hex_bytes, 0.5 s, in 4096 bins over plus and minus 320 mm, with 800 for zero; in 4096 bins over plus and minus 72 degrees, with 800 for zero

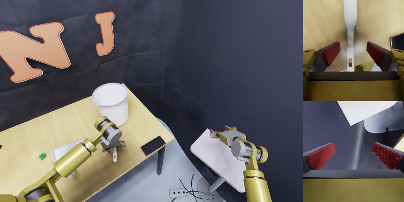R 420 756 520, 1 64 77, -97 20 -15, 83. L -216 830 418, -3 99 16, 97 -1 25, 65. Base. Camera 921, 0 70 71, 100 0 0

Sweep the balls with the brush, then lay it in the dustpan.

8008008008008008000007C97E088380D7F38013BB800800800
